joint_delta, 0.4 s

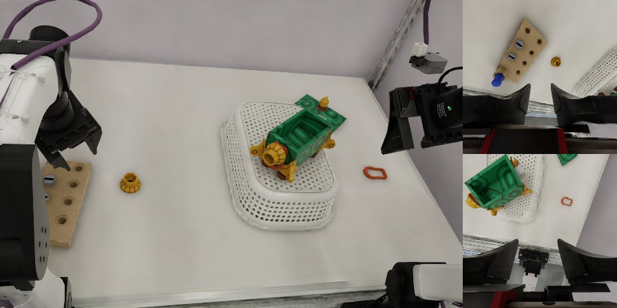R joints -5 61 80 -74 -9 -12, 219 -300 267, 56 11 -82, 18 -98 0, 90. L joints 0 78 68 -58 1 -36, 281 278 153, 37 -4 -93, 54 -81 25, 48. Camera -249 190 731, 66 -24 -71, -15 -97 19

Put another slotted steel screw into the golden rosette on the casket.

R500500500500500500501 L652712573433484494499
